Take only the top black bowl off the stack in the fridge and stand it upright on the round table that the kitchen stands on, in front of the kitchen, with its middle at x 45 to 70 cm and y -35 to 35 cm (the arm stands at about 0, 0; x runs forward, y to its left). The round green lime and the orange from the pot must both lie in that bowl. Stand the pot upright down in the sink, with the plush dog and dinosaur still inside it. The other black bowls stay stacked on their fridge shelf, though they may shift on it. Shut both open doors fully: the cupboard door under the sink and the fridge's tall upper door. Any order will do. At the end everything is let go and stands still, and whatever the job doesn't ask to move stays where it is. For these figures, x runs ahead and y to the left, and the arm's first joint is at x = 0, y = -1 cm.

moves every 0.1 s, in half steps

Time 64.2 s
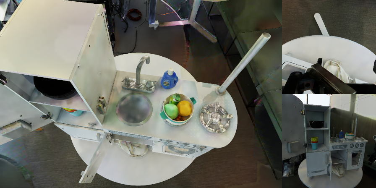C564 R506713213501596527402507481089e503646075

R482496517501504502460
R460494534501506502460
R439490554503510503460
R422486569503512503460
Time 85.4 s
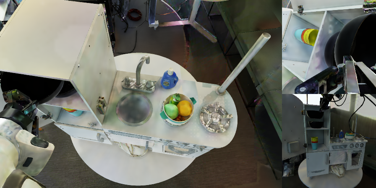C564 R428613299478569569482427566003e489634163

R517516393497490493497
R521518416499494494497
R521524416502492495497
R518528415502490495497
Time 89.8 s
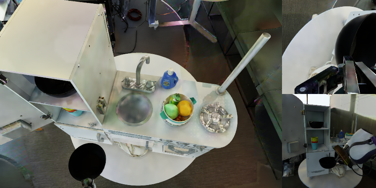C564 R447720253478581555473441576003e494627117

R516598488501502497497
R513584490
R513588494503502497497
R513590499
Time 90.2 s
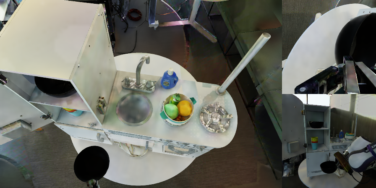C564 R449732252479581554474442577003e493626124

R513600500503502497497
R510584498
R509586505500500496497
R508588512
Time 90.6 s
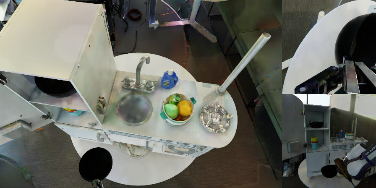C564 R451745252481582553474443578003e492626136

R509594516501498497497
R505580515
R502582523
R499582531500498500497
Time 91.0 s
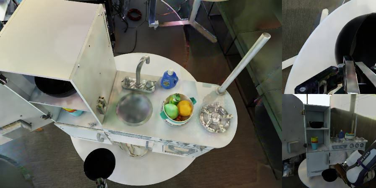C564 R453757254482583552473445579003e491629149

R495588537
R494574534
R492580535
R490580531503494501497
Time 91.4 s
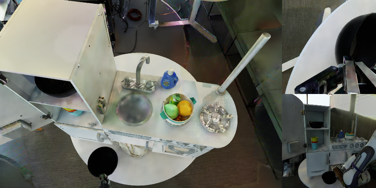C564 R454767258483584551474446580003e491633162

R488568527503494501497
R490560520504494500497e491542570
R491548515504494500497e491536557
R489542505504496500497
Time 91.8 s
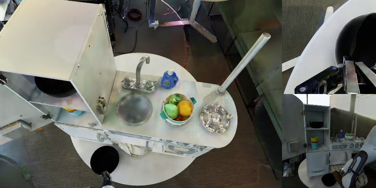C564 R455777261483585550472447580003e490639173

R483538497
R481532491504498505497
R481528491504498505497
R484524490504498505497
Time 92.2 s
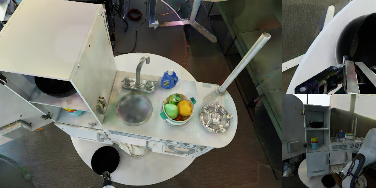C564 R455782261484585550471447580003e489643178

R485516491504500505497
R484516490503500505498
R484516490503500505498
R484518490503498505498
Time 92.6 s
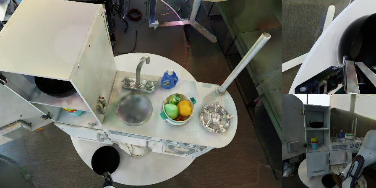C564 R456785261484585551471447580003e489645180

R483520488503498505498
R484516490503498505498
R482510490503500505498
R483504492503500505522
